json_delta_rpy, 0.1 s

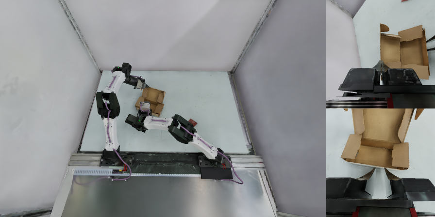R 324 122 47, 89 -19 -40, -20 -98 3, 27. L 478 129 157, 1 -86 -50, -81 29 -51, 2. Camera -179 2 985, 50 2 -87, 1 -100 -1

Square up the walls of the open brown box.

{"right": {"position": {"x": 1.9, "y": -1.0, "z": 0.1}, "rotation": {"roll": -0.1, "pitch": 0.0, "yaw": -0.1}, "grip": 0.30}, "left": {"grip": 0.00}}
